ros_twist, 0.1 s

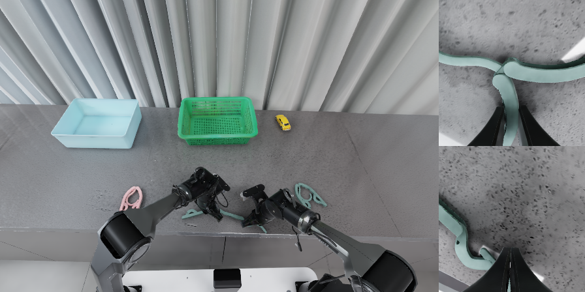R 231 -140 16, 16 10 -98, 42 -91 -2, 0. L 271 47 14, -1 3 -100, -75 -66 -1, 11. Camera -47 16 788, 63 -3 -78, -2 -100 2

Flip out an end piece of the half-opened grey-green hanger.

right_twist: {linear: {x: 0.000, y: 0.000, z: 0.000}, angular: {x: 0.00, y: 0.00, z: 0.00}}
right_gripper: {position: 0.000}
left_twist: {linear: {x: 0.000, y: 0.000, z: 0.000}, angular: {x: 0.00, y: 0.00, z: 0.00}}
left_gripper: {position: 0.000}
